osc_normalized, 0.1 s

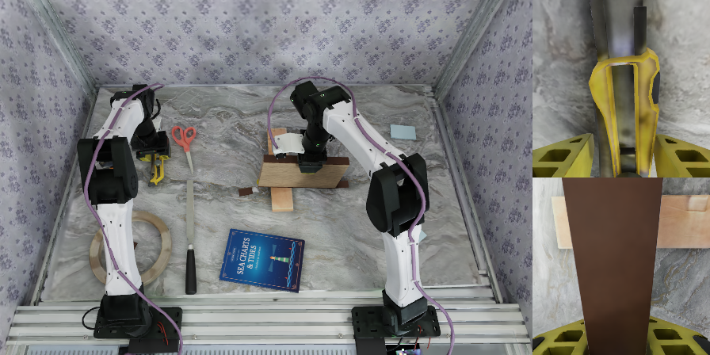R 374 -102 127, -1 13 -99, 100 5 0, 22. L 468 328 16, -1 -1 -100, 12 -99 0, 36. Camera -144 3 971, 49 0 -87, 0 -100 0

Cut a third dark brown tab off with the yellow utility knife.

[0.000, 0.000, 0.000, 0.000, 0.000, 0.000, 1.00, 0.000, 0.000, 0.000, 0.000, 0.000, 0.000, -0.12]
